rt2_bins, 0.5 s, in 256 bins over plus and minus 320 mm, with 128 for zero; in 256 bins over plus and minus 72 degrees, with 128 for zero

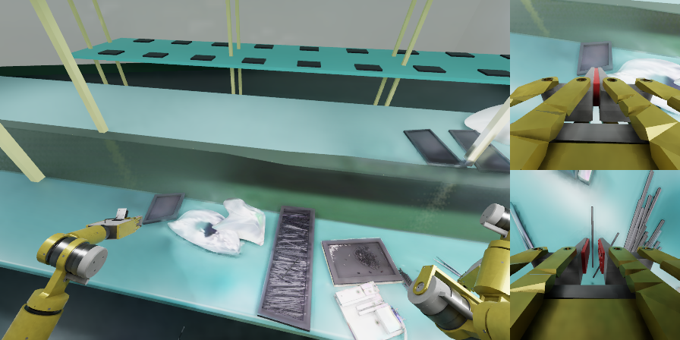R 357 -672 35, 0 0 -100, -53 85 0, 13. L 556 426 170, 73 2 -69, 1 -100 -1, 0. Base. Camera 59 1 838, 76 0 -65, 0 -100 0

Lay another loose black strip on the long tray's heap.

0 128 127 122 128 128 128 213 128 128 128 128 128 128 255 128 128 128
